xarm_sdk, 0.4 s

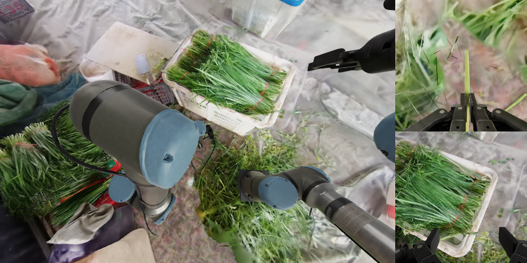R 378 -357 630, 50 2 -86, 0 -100 -2, 87. L 257 22 77, 0 0 -100, -92 -39 0, 8. Camera 77 2 942, 28 3 -96, 4 -100 -2
right.set_servo_cartesian([378.4, -356.8, 629.8, -178.5, -30.1, -1.0])
right.set_gripper_position(844)
left.set_servo_cartesian([257.5, 22.0, 76.9, 180.0, -0.1, -67.2])
left.set_gripper_position(74)

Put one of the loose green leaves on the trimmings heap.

left.set_servo_cartesian([105.3, -48.0, 147.5, 180.0, -0.1, -116.2])
left.set_gripper_position(70)
